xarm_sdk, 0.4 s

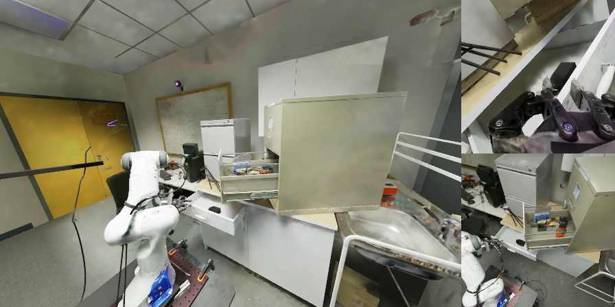R 429 288 6, 77 -59 -24, -61 -60 -51, 30. Camera -168 -561 658, 80 55 -24, 55 -83 -6
arm.set_servo_cartesian([428.6, 287.9, 6.5, -114.8, -55.6, -106.4])
arm.set_gripper_position(308)

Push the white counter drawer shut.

arm.set_servo_cartesian([392.4, 297.4, -89.1, -109.5, -30.4, -87.9])
arm.set_gripper_position(32)
